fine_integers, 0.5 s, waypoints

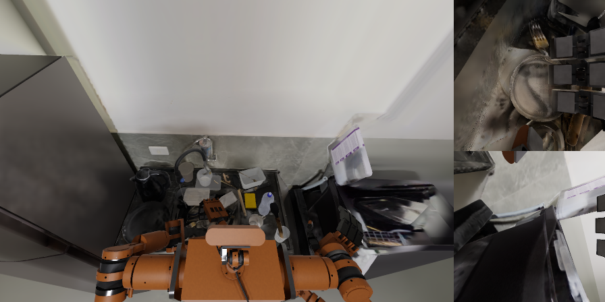R 245 -483 315, 79 -1 -61, 0 100 -3, 114, tips -129 -30 147, -227 -163 111, -204 -195 107, -176 -221 96. L 372 83 38, -41 9 -91, 32 95 -5, 43, tips -133 60 128, -137 109 123, -112 135 125, -87 159 115. Camera -120 35 1258, 68 -2 -74, 0 -100 3
24454,-48311,31546,-196,22284,-274,11400,-12921,-3022,14716,-22708,-16261,11051,-20435,-19525,10741,-17551,-22060,9571,37201,8298,3821,-4532,-26679,-330,4260,-13339,6019,12844,-13702,10858,12318,-11227,13525,12510,-8735,15919,11494

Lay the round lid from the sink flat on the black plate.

24447,-48317,31546,-189,22286,-273,11400,-12909,-2985,14735,-22632,-16218,11117,-20387,-19495,10784,-17505,-22029,9613,34853,8543,4420,-4532,-26694,-312,4180,-13318,6001,12865,-13705,10883,12428,-11187,13490,12535,-8658,15837,11489
